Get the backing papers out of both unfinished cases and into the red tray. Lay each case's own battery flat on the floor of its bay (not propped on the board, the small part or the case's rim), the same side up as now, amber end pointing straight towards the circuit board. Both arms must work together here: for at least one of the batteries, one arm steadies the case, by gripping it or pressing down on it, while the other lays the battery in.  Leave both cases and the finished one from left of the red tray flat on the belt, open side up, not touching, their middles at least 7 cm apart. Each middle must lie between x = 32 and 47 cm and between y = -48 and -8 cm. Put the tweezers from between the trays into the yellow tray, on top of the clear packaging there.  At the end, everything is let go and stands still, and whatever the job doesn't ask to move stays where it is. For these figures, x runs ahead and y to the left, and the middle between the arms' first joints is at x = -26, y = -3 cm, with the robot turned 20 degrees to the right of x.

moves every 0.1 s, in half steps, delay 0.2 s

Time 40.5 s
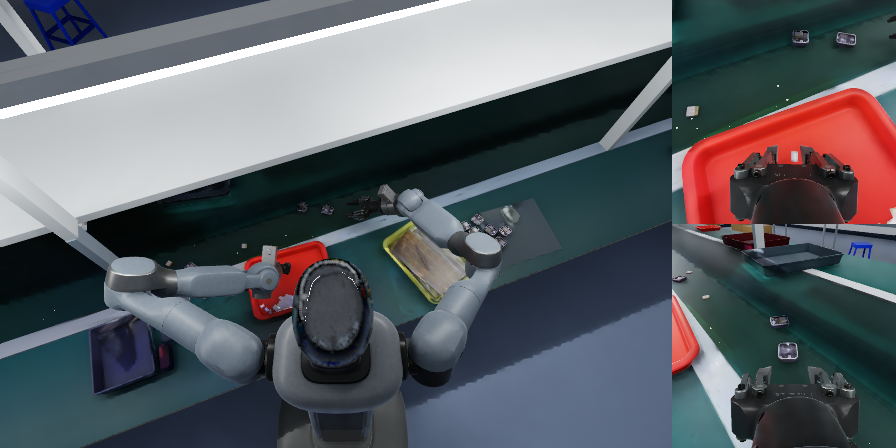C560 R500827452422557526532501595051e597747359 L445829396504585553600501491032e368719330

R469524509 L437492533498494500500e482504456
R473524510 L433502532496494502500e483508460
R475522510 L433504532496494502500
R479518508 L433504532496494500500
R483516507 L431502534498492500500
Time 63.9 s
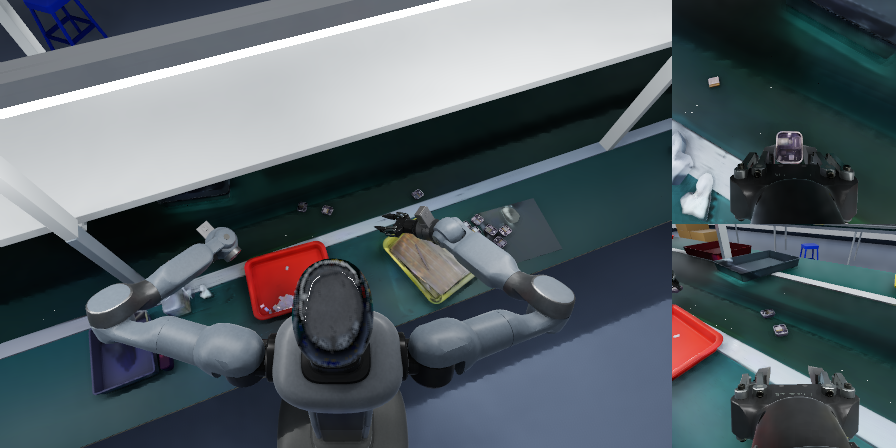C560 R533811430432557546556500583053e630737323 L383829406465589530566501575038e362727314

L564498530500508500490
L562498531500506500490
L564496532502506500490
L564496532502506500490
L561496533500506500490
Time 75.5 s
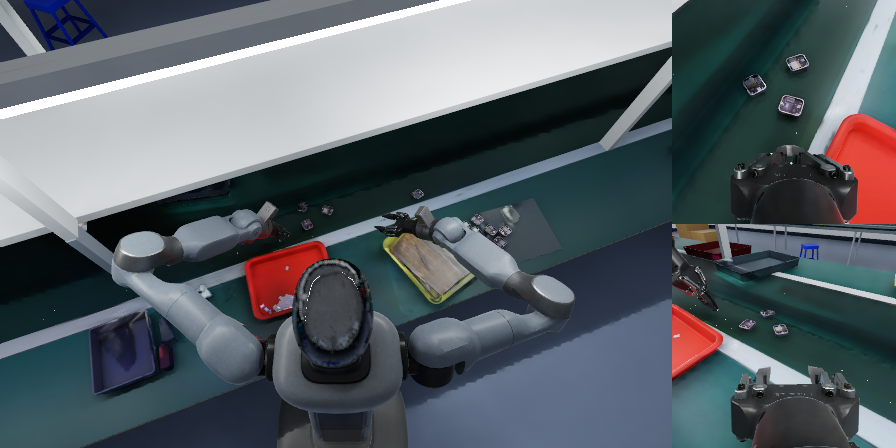C560 R533811430432557546556500583053e630737323 L448826424530587539576503435009e375708340

L469496435500478496500
L471496437502478496500
L469498435502478496500
L471498435502478496500
L471496437502478496500
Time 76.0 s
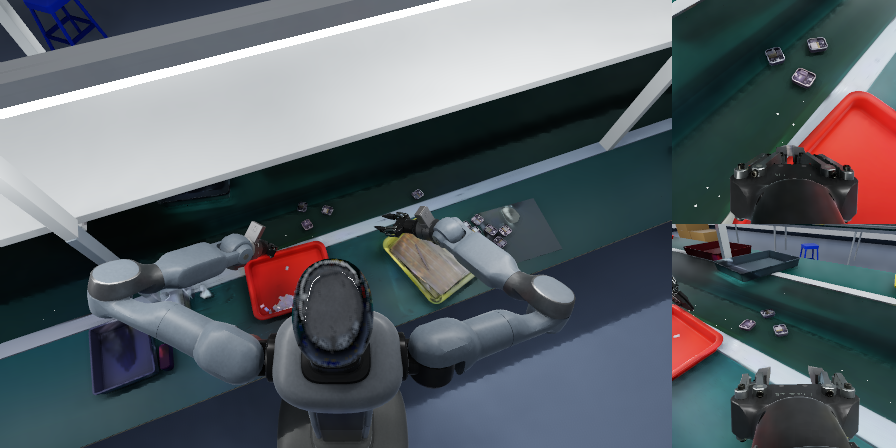C560 R533811430432557546556500583053e630737323 L437826409522586546588503453009e365712322

L471498437502478496500
L487498463500488498500
L492510471500488498500
L484516473502484498500
L483524460500484498500
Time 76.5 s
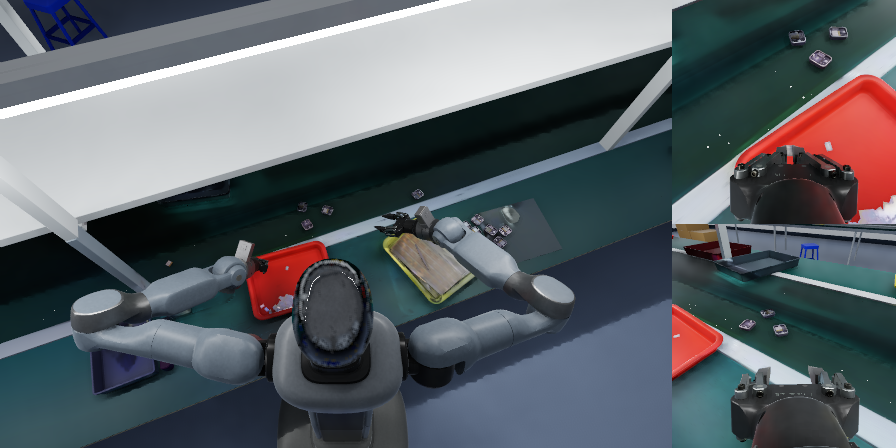C560 R533811430432557546556500583053e630737323 L430826396515585551595502469009e360716306

L494512477500492498500
L499514486500494498500
L497516492502492498500
L495520486500494500500
L497516490500496500500
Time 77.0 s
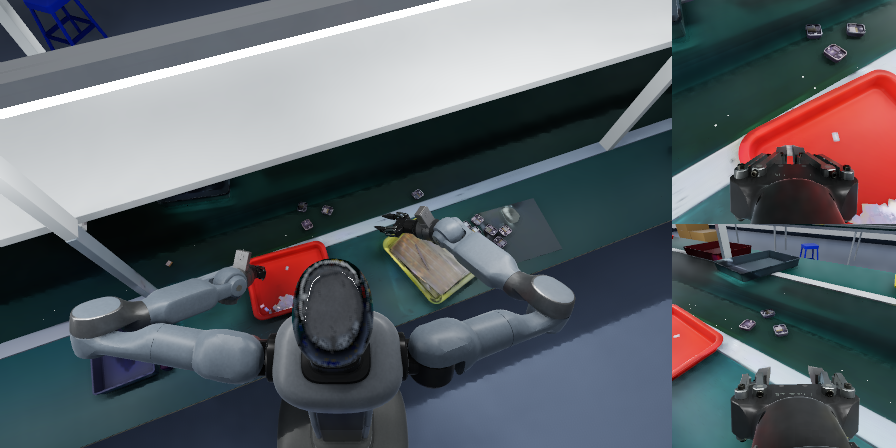C560 R533811430432557546556500583053e630737323 L427830391510584553598501479009e359717303

L499512492500496500500
L499510494
L499510494500496498500
L499510494
L497510494500496500500
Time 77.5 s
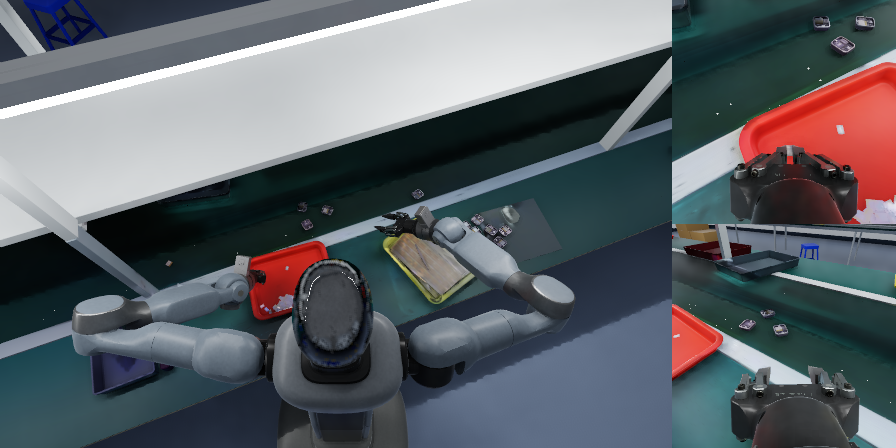C560 R533811430432557546556500583053e630737323 L425834389508584554599501483009e360718304

L498506498500496500524
L502502498500498500523
L502500500500500500518
L502500500500500500505e499506492
Le499506492
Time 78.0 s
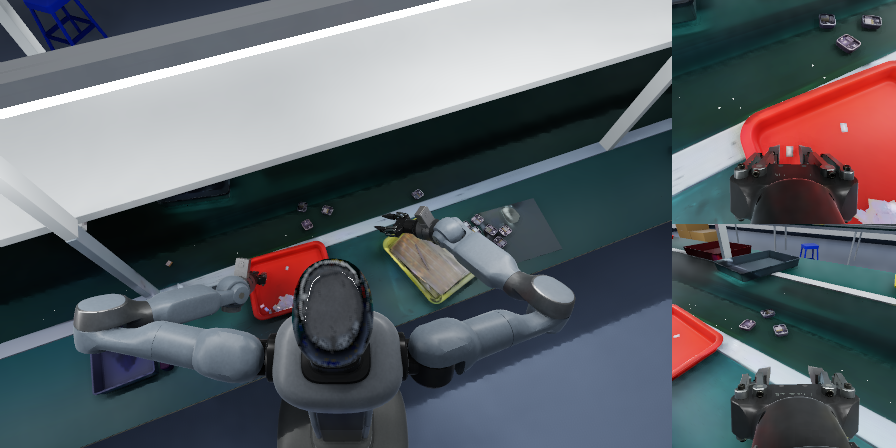C560 R533811430432557546556500583053e630737323 L425836388507584554599501486029e360718305

hold
hold
hold
hold
hold
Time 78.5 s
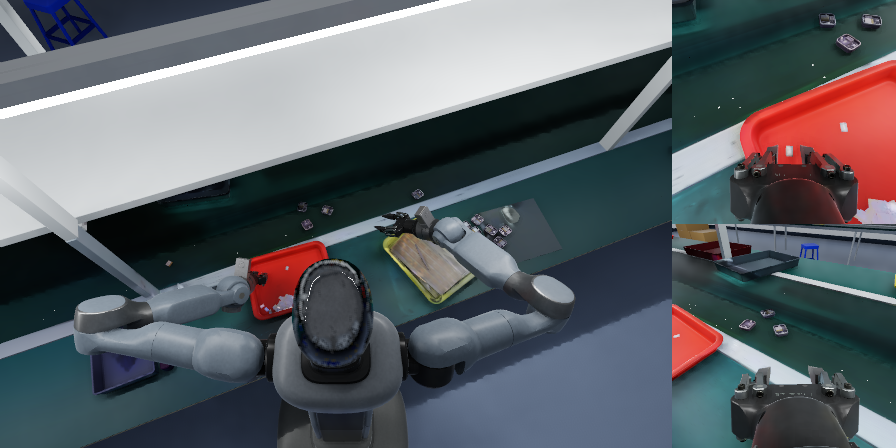C560 R533811430432557546556500583053e630737323 L425836388507584554599501486031e360719305

hold
hold
L490472501498490498500
L478446502498480498500
L467440511500474498500
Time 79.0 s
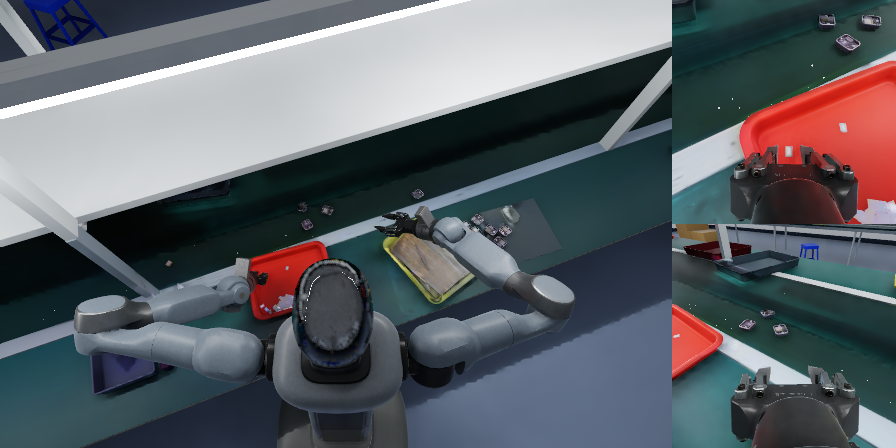C560 R533811430432557546556500583053e630737323 L424835388506584554599501487031e360719304

L457454510500474498500
L443474511500474498500
L435490510500474498500
L427498512498474500500
L427498514498474500500
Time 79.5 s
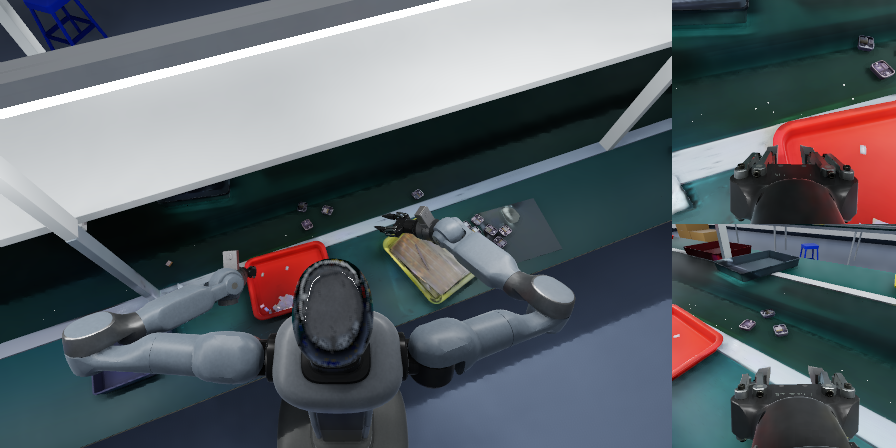C560 R533811430432557546556500583053e630737323 L413825389495585553600499510031e358720293

L426498516500476500500
L427500514500476500500
L425500512500474500500
L425498514500474500500
L425498514498474500500
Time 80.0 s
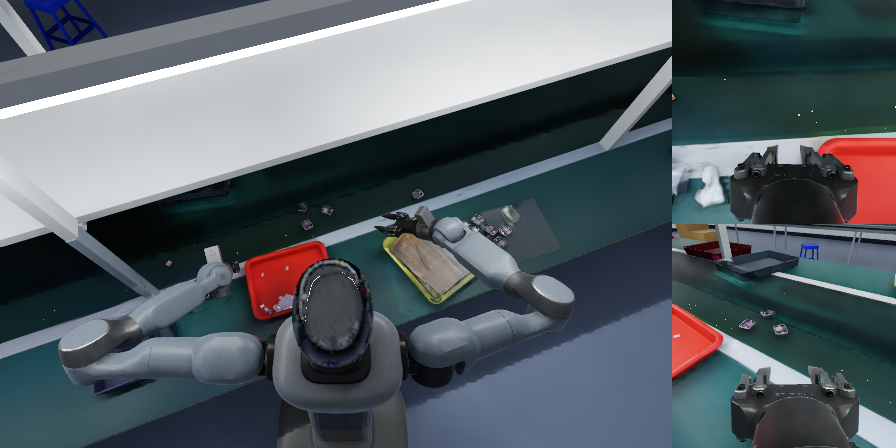C560 R533811430432557546556500583053e630737323 L396826391485586549595499531031e358721289

L425496514498474500500
L425496514500474500500
L427498514500474498500
L427500514500474498500
L424498516500474500500
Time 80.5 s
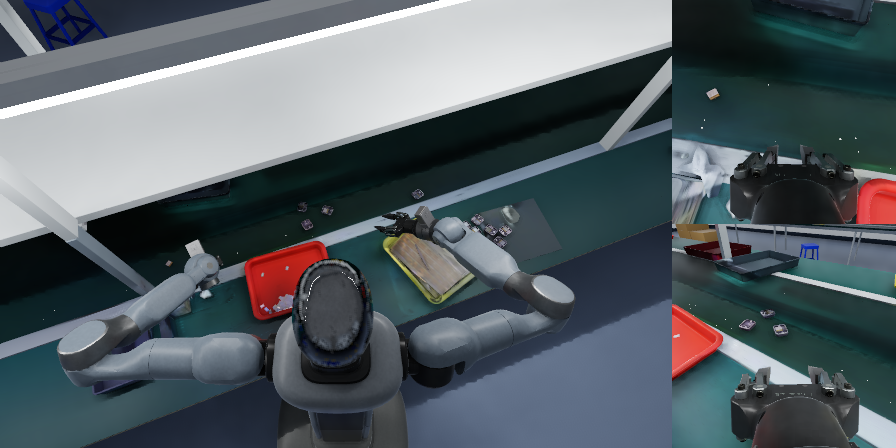C560 R533811430432557546556500583053e630737323 L378826393475587542586499551031e358721289

L425498514498474500500
L425496514500474500500
L423496513500474502500
L425498512498474500500
L425502514500474500500e500506522
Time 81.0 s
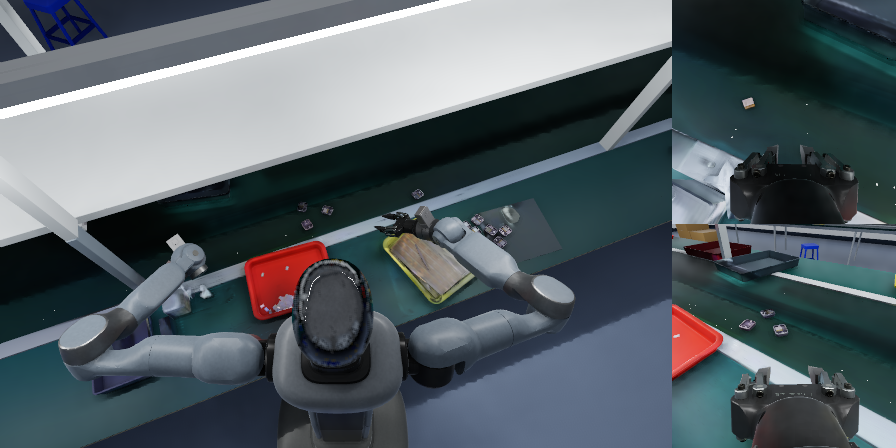C560 R533811430432557546556500583053e630737323 L360826395468588535572499569031e358720292

L423506513500474500500e502510522
L431518504498476500500
L442518503498478500500
L453514504498482500500
L472508504498490502500
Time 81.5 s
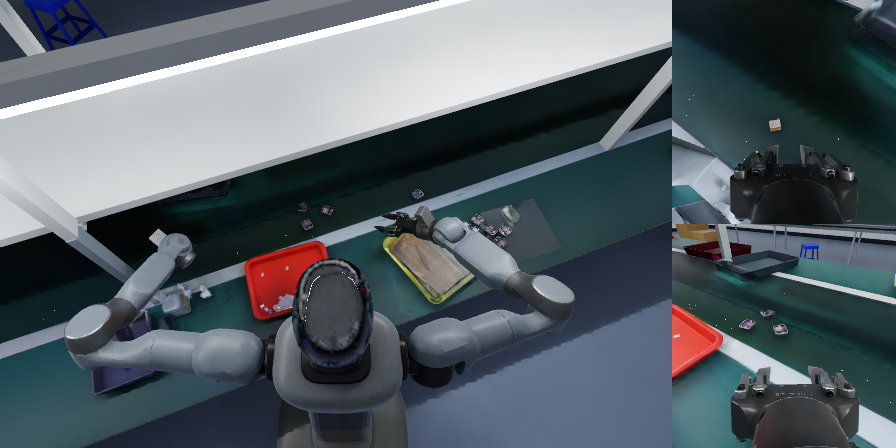C560 R533811430432557546556500583053e630737323 L344828398462589526556500583031e359720298

L478508502500492502500
L482512502500492500500
L478512502500492500500
L482510502500494500500
L486508501500494500500
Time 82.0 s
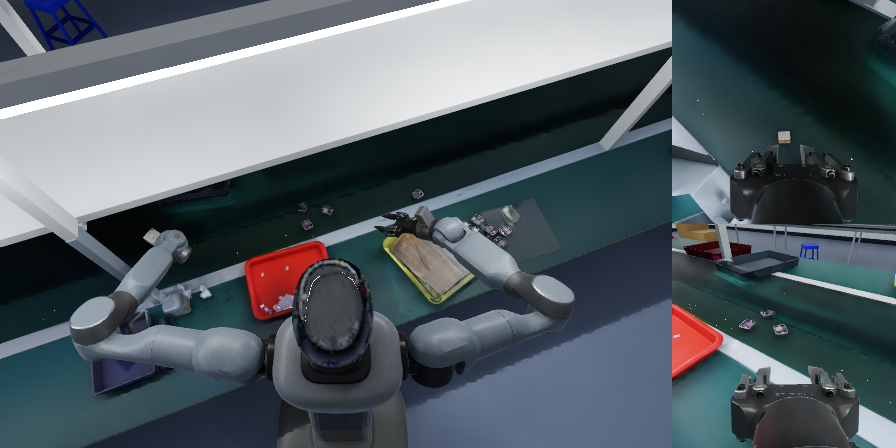C560 R533811430432557546556500583053e630737323 L337831399459589522548501588031e359721302

L488506501500494500500
L488506501
L488506501498496500500
L490508499498494500500
L494504501
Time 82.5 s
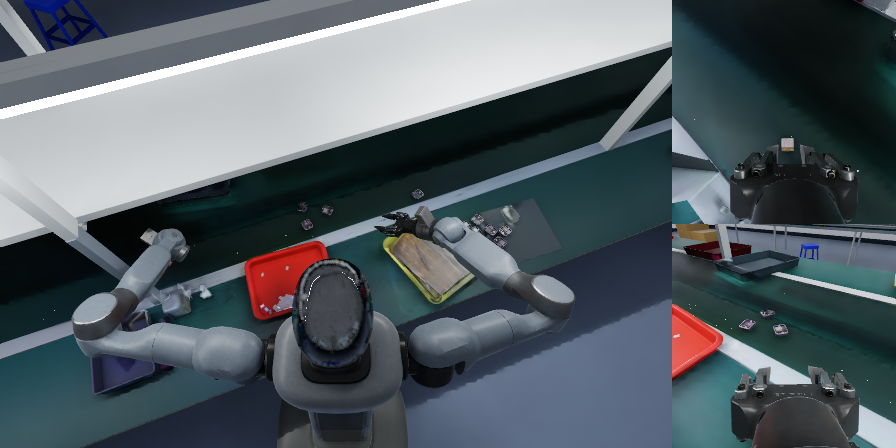C560 R533811430432557546556500583053e630737323 L334832399458589520545501589031e360721304

L496502500e500508496
Le499508494
hold
hold
hold
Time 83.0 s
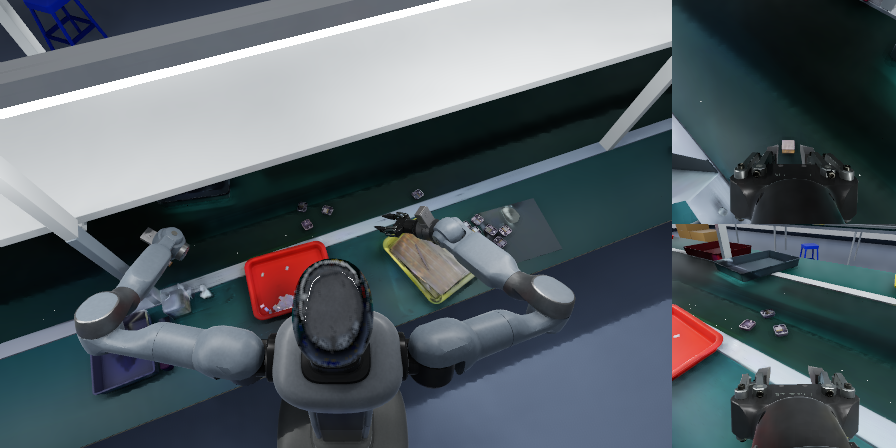C560 R533811430432557546556500583053e630737323 L333833399458589519543501590031e360722306

hold
hold
hold
hold
hold
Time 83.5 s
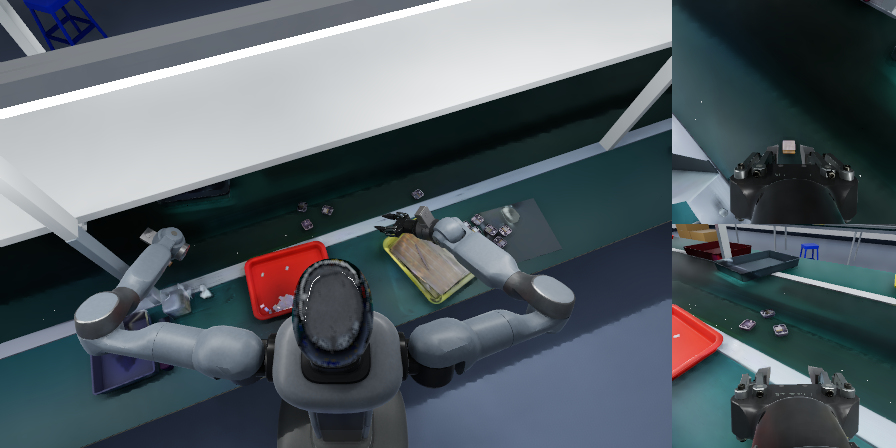C560 R533811430432557546556500583053e630737323 L333833399458589519543501590031e360722306

L498510500
L496516502
L496518502
L498514502
L498514500
L500514502
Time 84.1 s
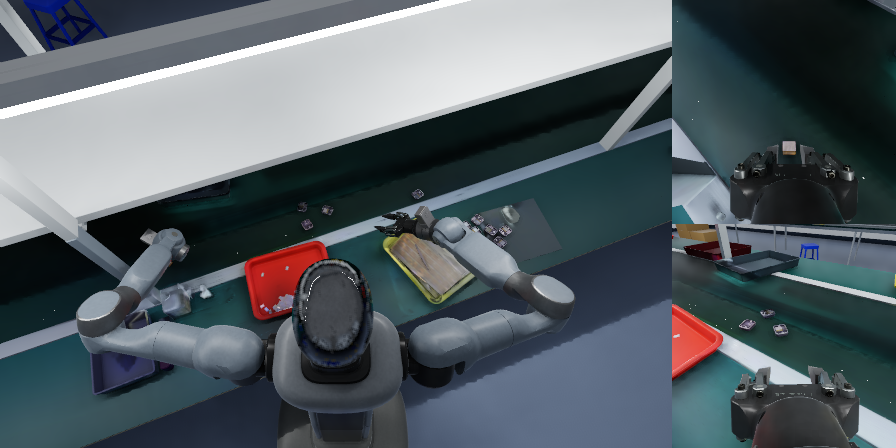C560 R533811430432557546556500583053e630737323 L332835400458589519543501590031e360723307

L500512500
L500510500
L500508500
L500506500500500498483
L502504500502500498483
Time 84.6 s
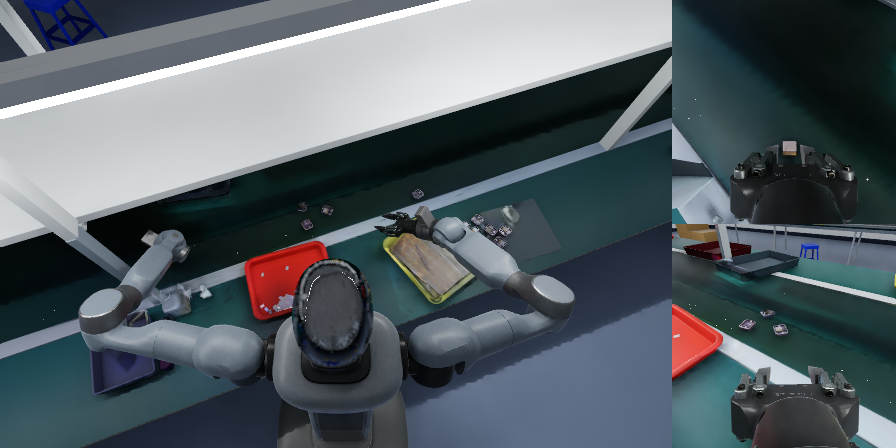C560 R533811430432557546556500583053e630737323 L332838400458589519543501590031e360723308

L500502500500500500488
hold
hold
hold
L502502500500500500506
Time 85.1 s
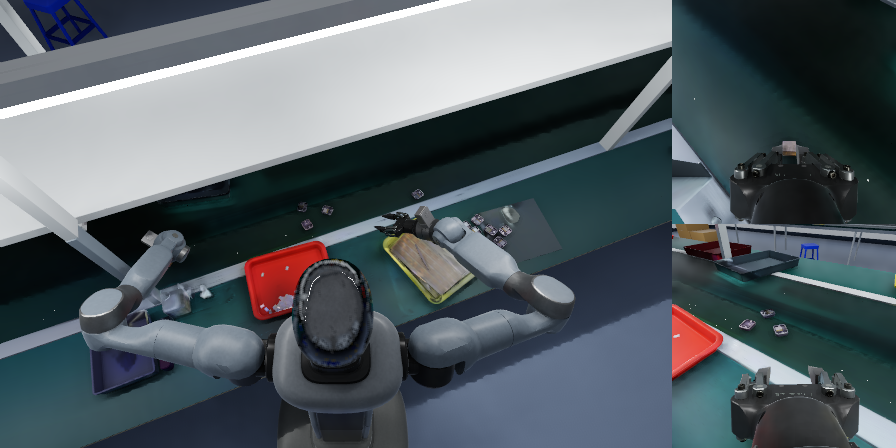C560 R533811430432557546556500583053e630737323 L331838400458589519543501590019e360723308

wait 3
L504472500
L506444501
L529442517504504498500
L552458525504508498500
L568478526502510498500
L570488528502510498500
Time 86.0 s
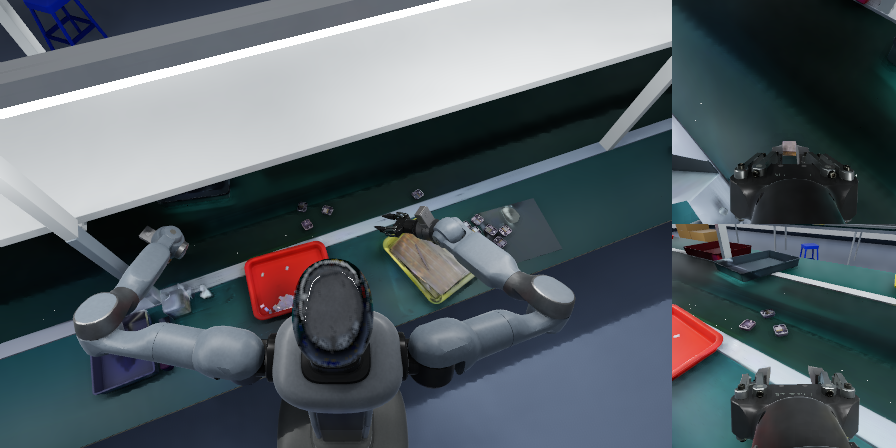C560 R533811430432557546556500583053e630737323 L335830400459589519544501590019e360722305

L572496526502510496500
L570496526502508496500e503516512
L570496526502508498500e503518514
L572498524502510498500
L572498522502510498500
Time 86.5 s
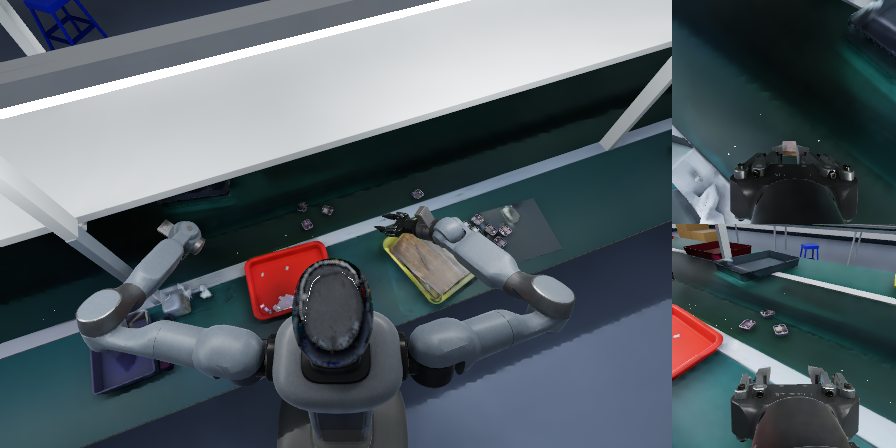C560 R533811430432557546556500583053e630737323 L352829406463590523551499586019e360723308

L568496526502508498500
L570498526502508498500
L570498524502508496500
L570498522502510496500
L570496524502510498500e510522523
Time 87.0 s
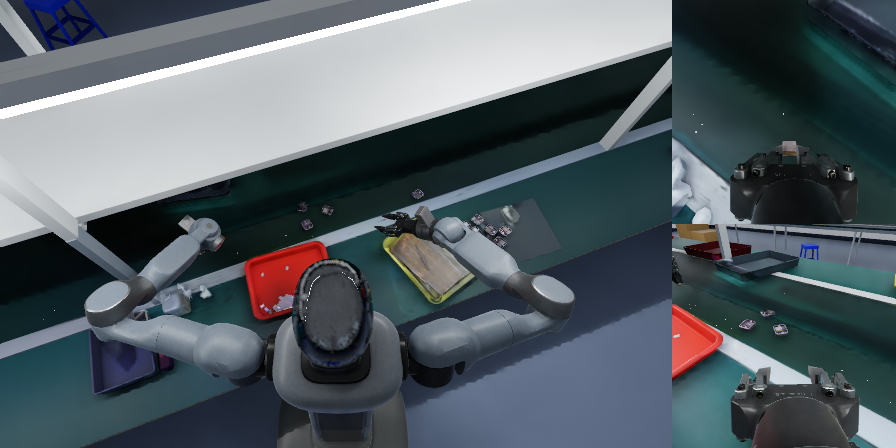C560 R533811430432557546556500583053e630737323 L369829412466590527558497582019e362725314

L570498524500508498500e512526525
L572500522500508496500
L568498522502508498500
L568496524502508498500
L570498524502510498500
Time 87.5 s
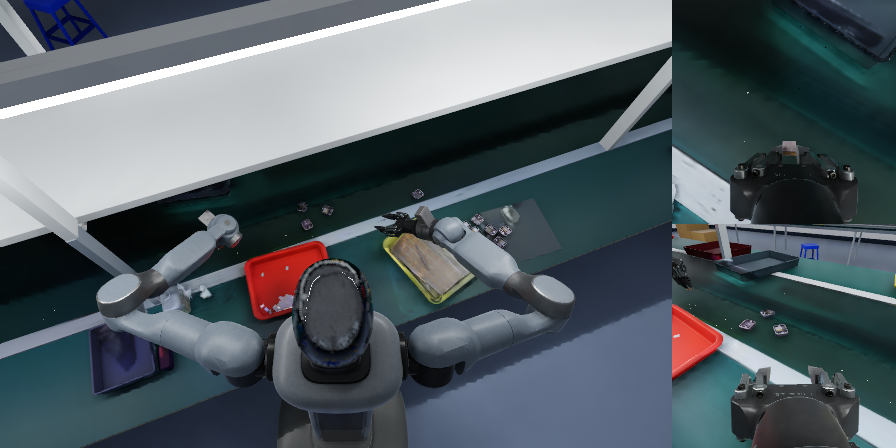C560 R533811430432557546556500583053e630737323 L387829418470590531564495577019e365729322

L568496524502508496500
L568496524502508498500e518522530
L568496524502508498500e520526530
L570500522502508496500
L566498524502508498500
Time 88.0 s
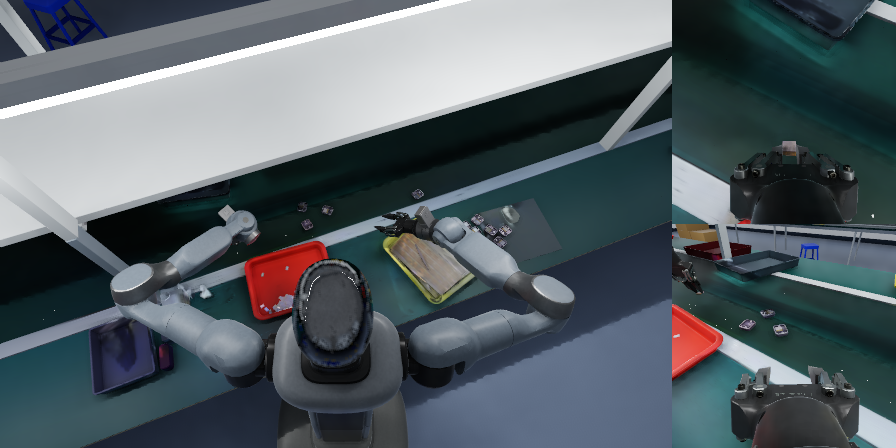C560 R533811430432557546556500583053e630737323 L404829423475591534570493571019e369732330

L566496526502508498500
L566496526502508498500
L564494526502508498500
L566494528502508498500
L564494530502506498500
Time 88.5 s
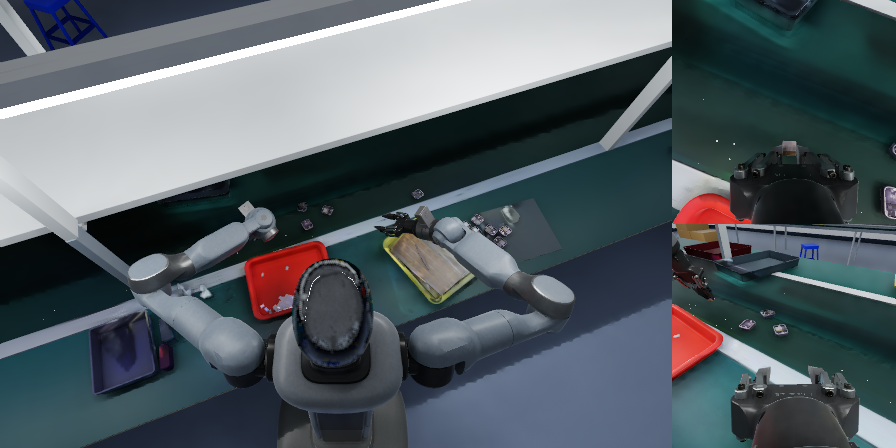C560 R533811430432557546556500583053e630737323 L422829428479591537575491565019e376736339

L564494528502506496500
L564494528502508496500e530518529
L566494528502508498500
L566498524502508498500
L564498524502508498500
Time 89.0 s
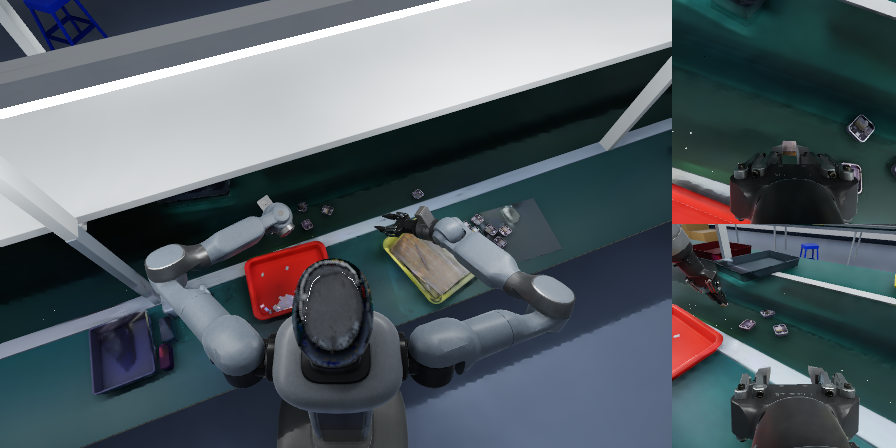C560 R533811430432557546556500583053e630737323 L440829434484591539580488559019e383739348

L535496517
L533500517502504498500
L534502519
L543502516502504498500
L521500510
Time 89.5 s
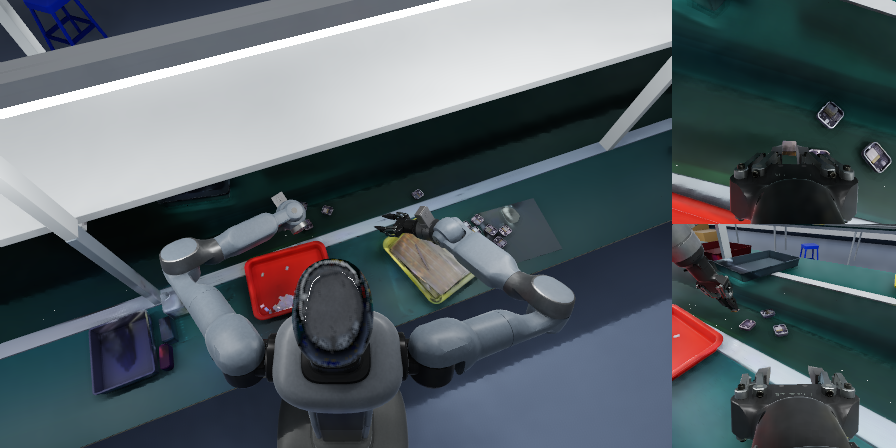C560 R533811430432557546556500583053e630737323 L452829439488590541583487555019e390741354

L513504509500502500500
L515508509
L517508508500502500500
L513508507502502500500
L509506507
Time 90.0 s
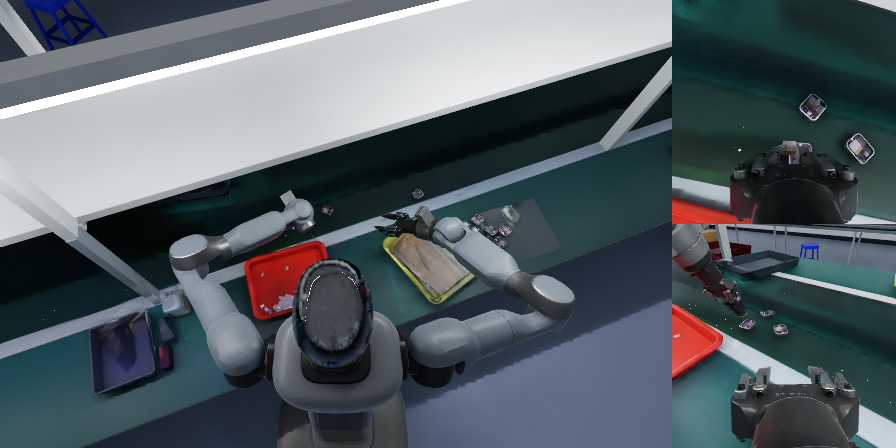C560 R533811430432557546556500583053e630737323 L459830441490590541584486552019e395743357

L510506505500502498500
L507504507e505490506
L508504505e507490509
L507500507
L505498506
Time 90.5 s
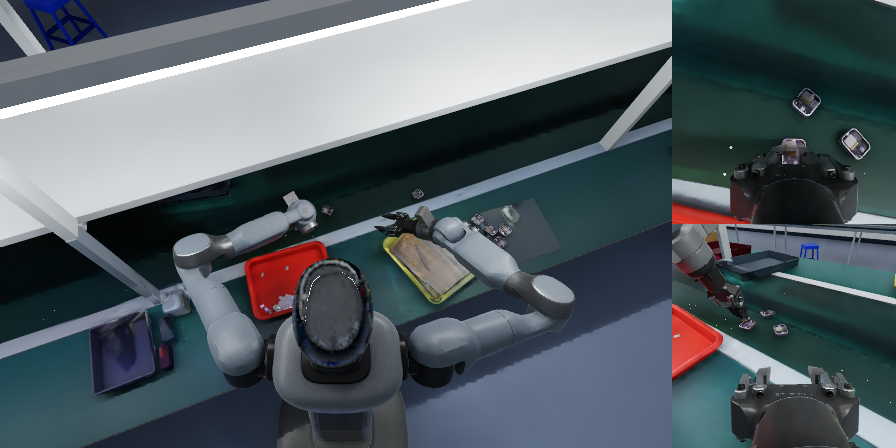C560 R533811430432557546556500583053e630737323 L462833441491590542585485550019e397743358

L502496504
L498496504
L498496502
L500496502
L500496502
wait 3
L500504502
L502508502
L502510500
L500512498
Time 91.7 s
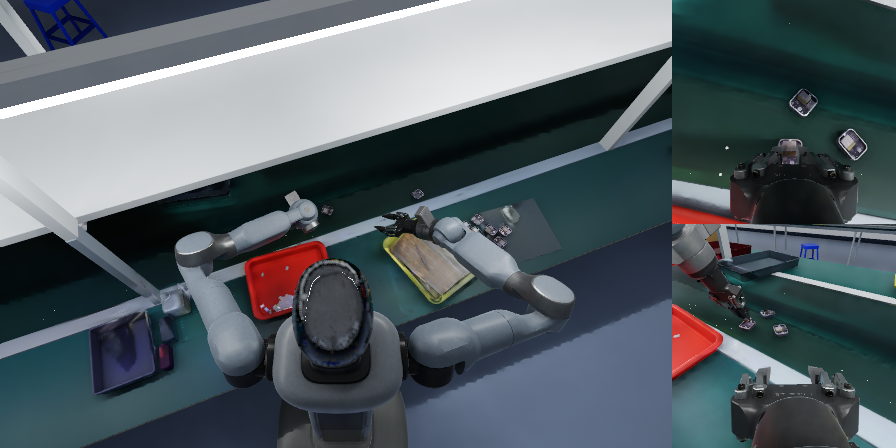C560 R533811430432557546556500583053e630737323 L463833442491590542585485551019e398742359

L498512500
L496510500
L496508500
L496506498
L494506497
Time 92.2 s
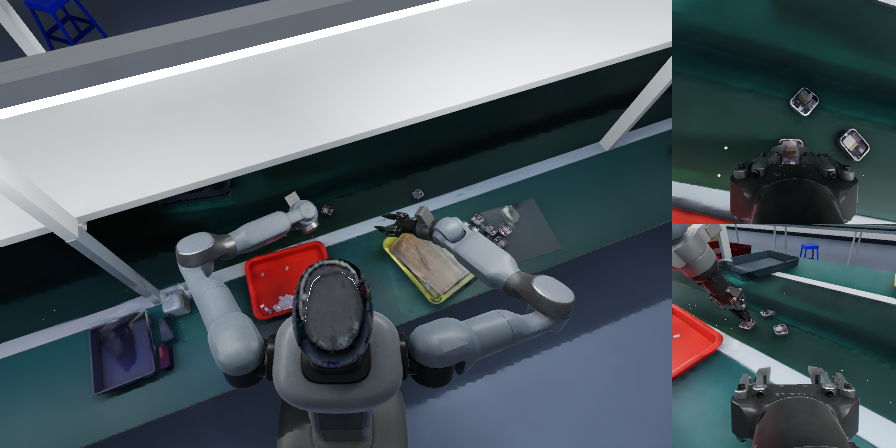C560 R533811430432557546556500583053e630737323 L463834442491590542585485551019e398743359

L496506498
L498506498
L500504498
L500504498
hold
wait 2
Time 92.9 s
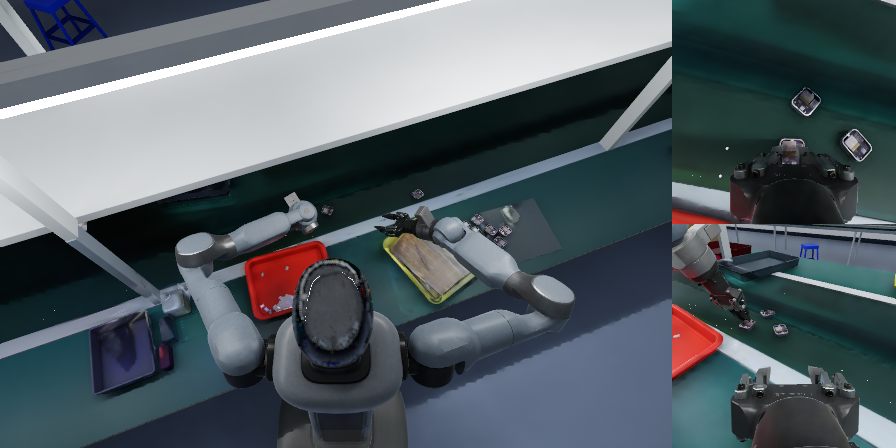C560 R533811430432557546556500583053e630737323 L462835442491590542585485551019e398743359

hold
L500500500500502500514
hold
hold
L496500500500500502493
